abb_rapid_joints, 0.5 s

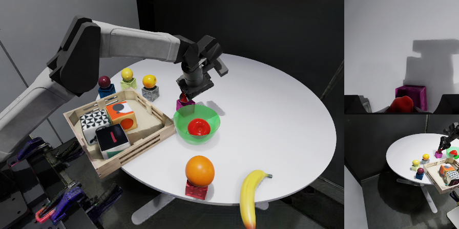R joints -15 150 133 -42 -24 12, 578 -79 88, 56 26 -79, -22 -87 -44, 37. Camera 126 -430 484, 55 52 -65, 68 -73 0
MoveAbsJ [-15.3,149.8,132.7,-42.3,-23.7,12.0], vmax, fine, tool0;
g_MoveTo 36.7;

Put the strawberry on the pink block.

MoveAbsJ [-15.2,149.8,133.4,-43.2,-23.3,12.0], vmax, fine, tool0;
g_MoveTo 54.7;
